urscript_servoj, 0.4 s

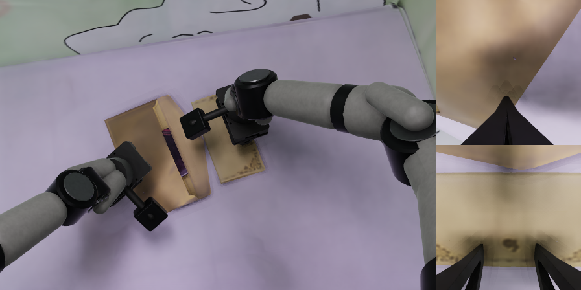R joints -66 10 -92 -63 15 31 -48, 468 -42 13, -2 0 -100, 98 19 -1, 48. L joints -53 55 -84 -100 -49 0 -33, 414 173 21, 35 -15 -92, -46 83 -31, 0. Camera 24 71 1092, 36 -6 -93, -16 -99 0
servoj([-1.1446, 0.1744, -1.6112, -1.0939, 0.2597, 0.5436, -0.8377]) # right
rq_move(118) # right
servoj([-0.9172, 0.9597, -1.4717, -1.7533, -0.8629, 0.0025, -0.5732]) # left
rq_move(255) # left

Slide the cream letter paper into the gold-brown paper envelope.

servoj([-1.1374, 0.1749, -1.6093, -1.0923, 0.2524, 0.5406, -0.8255]) # right
rq_move(115) # right
servoj([-0.9158, 0.9596, -1.4738, -1.7529, -0.8597, -0.0025, -0.5770]) # left
